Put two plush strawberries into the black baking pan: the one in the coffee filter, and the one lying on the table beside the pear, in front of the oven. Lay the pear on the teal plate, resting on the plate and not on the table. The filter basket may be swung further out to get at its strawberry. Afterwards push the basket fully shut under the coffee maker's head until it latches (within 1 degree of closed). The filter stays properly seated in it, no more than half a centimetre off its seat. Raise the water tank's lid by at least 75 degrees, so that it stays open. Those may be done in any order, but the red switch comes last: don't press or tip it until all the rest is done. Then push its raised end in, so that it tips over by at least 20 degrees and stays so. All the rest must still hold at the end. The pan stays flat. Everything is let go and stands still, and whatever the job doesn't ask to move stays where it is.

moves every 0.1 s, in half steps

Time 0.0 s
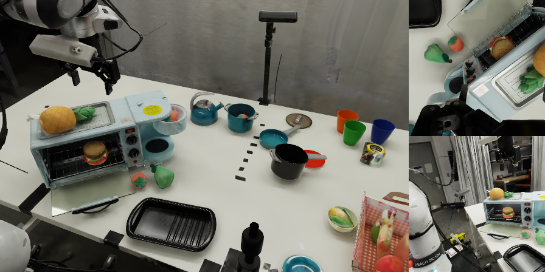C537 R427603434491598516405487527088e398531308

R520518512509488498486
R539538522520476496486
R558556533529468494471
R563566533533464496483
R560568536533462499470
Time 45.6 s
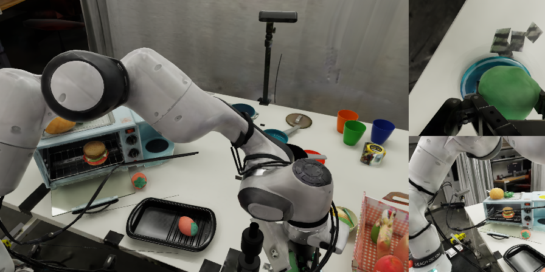C537 R558688360510599505476498597059e449565369

R525526493496498498526
R518524493496500498522
R508518494497500500508
R502508496
hold
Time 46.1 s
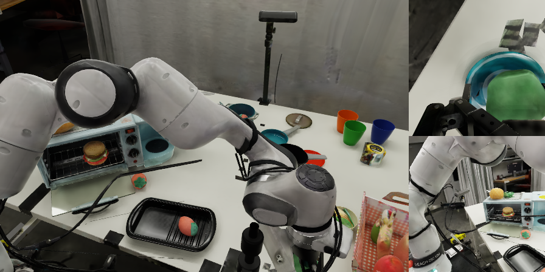C537 R561693359511599502476500597082e452570371

R497492503
R497490503
R494492502
R493492501
R493492501
R493492501
R493492501
R493494501
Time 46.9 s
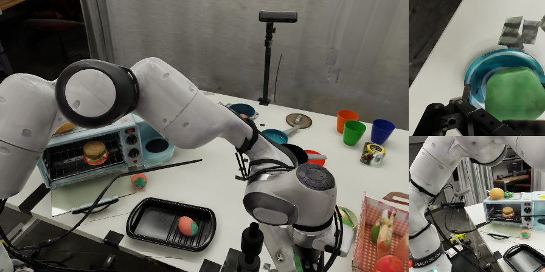C537 R561692360511599503475500597083e452570371

R492496499
R490498498
R490500498
R493502498
R494502499
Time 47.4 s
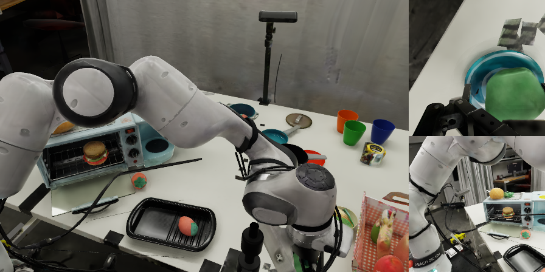C537 R561691359511599503476500597083e451569370

hold
hold
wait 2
R494454502
R490408503
R473388512501490502500
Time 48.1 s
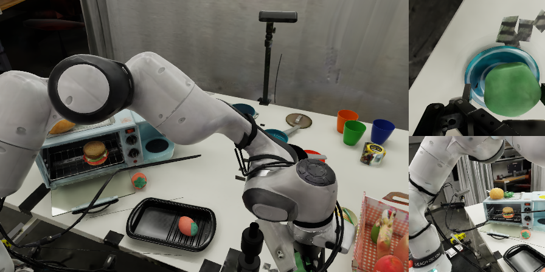C537 R561686360512599504475499597083e449566369

R454384520503484503500
R438416528507472505500
R430448531509460505500
R426478532509452505500
R428494536508448504500
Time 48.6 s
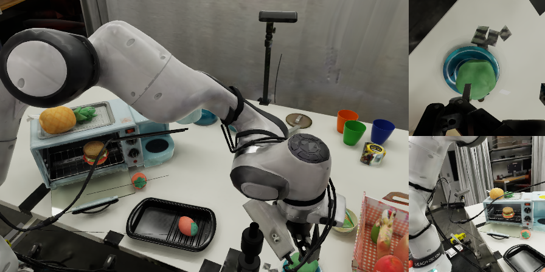C537 R551673367509599513455492589083e441553364

R429500540510448502500
R433498545508448501500
R436496545510448500500
R439494545512448498500
R442492543513448500500
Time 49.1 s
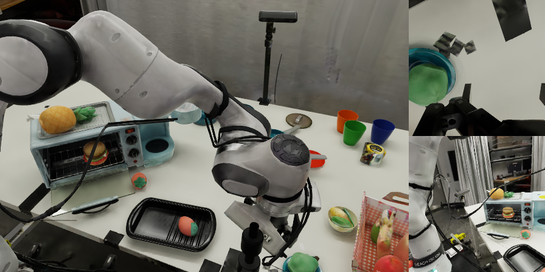C537 R537674377501598522428485568083e436548359

R443492541514450499500
R443492541516450500500
R441492541514450501500
R442492543515450503500
R443492544517452502500
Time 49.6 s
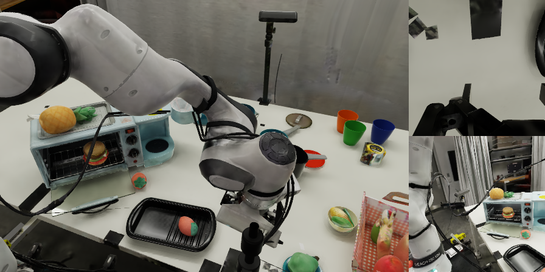C537 R525674387491595529409480537083e434544355

R443494544517452502495
R445494543517452502495
R443496544517452502495
R445496543517452502500
R446496544515452503500
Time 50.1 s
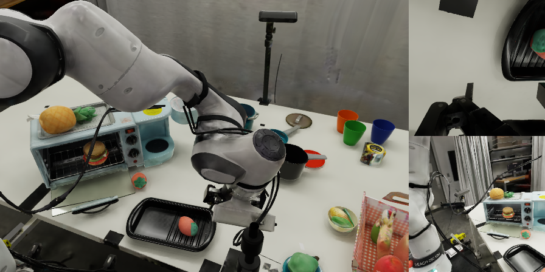C537 R512675397479592533403477503077e432543354

R446496544515452503500
R447496543515454503500
R447498543515452503500
R449498542515452503500
R451498541514452501500
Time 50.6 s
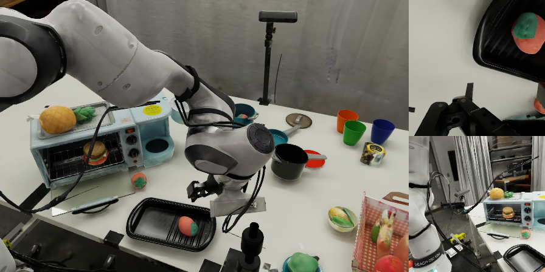C537 R499675407467588533408478468077e431543355

R453498541514452501500
R453498541513452503500
R456498541513452503500
R459498541511450501500
R460500540510450500500
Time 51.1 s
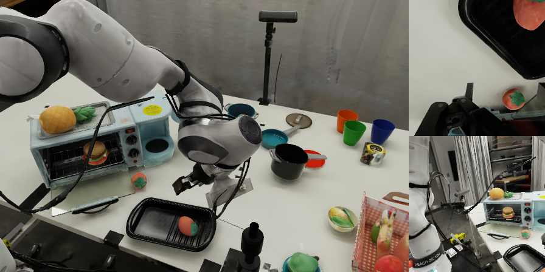C537 R485674417456584531423483438077e430543356

R460504540508448501500
R460508540508448501500
R462510542506448501500
R463516543506448501495
R464520545506446501495
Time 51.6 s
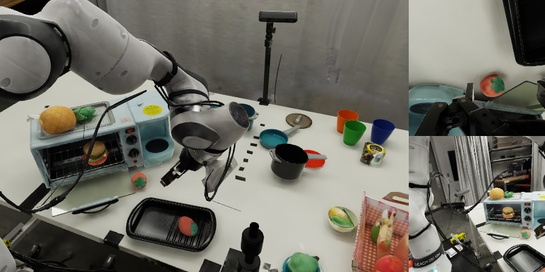C537 R472672425447581523448490415075e429544359

R464526545506446501494
R467530545506446501500
R470530543504450499500
R478530539503456500500
R485528533500462500500
